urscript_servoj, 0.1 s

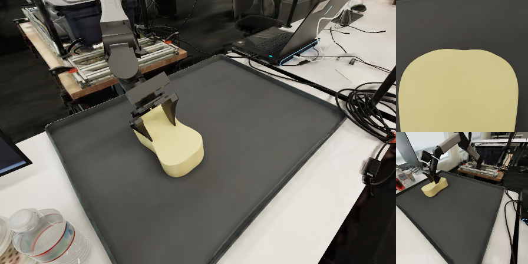R joints -22 142 122 -31 -20 -11, 570 -179 66, 68 9 -73, -2 -99 -14, 73. Camera 925 -359 465, -52 46 -72, 66 75 0
servoj([-0.3884, 2.4733, 2.1301, -0.5397, -0.3489, -0.1880])
rq_move(5)

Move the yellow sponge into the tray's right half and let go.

servoj([-0.4154, 2.4759, 2.1374, -0.4716, -0.2574, -0.2037])
rq_move(7)
